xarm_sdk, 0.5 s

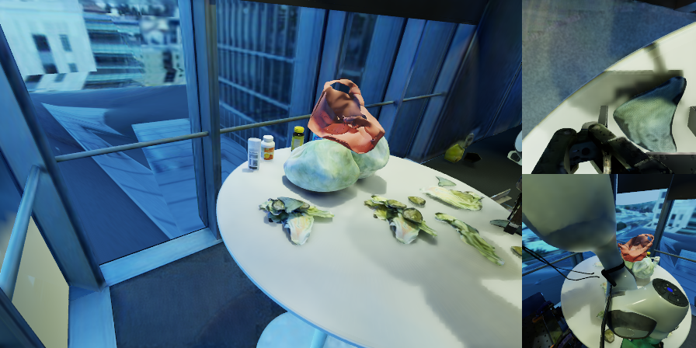R 401 -351 6, 0 0 -100, -20 98 0, 76. Camera 312 557 444, 73 -48 -48, -53 -85 5
arm.set_servo_cartesian([400.9, -350.8, 5.8, -179.9, 0.2, -168.7])
arm.set_gripper_position(736)

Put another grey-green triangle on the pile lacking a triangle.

arm.set_servo_cartesian([400.7, -350.7, 8.6, -179.8, 0.2, -169.3])
arm.set_gripper_position(602)
